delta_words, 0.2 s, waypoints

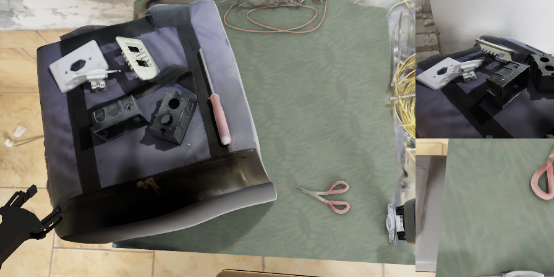R 288 1180 80, -36 93 1, 4 0 100, 40. L -414 729 98, 34 58 74, 91 0 -42, 62. Camera 1202, -16 95 26, 99 16 0

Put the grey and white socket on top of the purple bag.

R right 0 tipaway 0 close 40
